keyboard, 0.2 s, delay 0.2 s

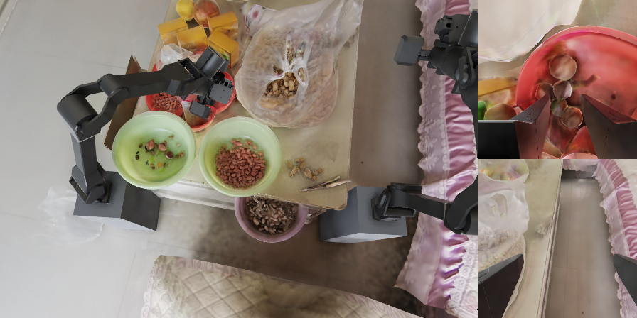R 463 638 495, 6 62 78, 100 1 -8, 86. L -56 887 519, 32 85 42, -38 52 -77, 30. Camera 1386, 1 95 30, 100 -1 0

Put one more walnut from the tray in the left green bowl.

L> d1 f4 w2 j1 x1
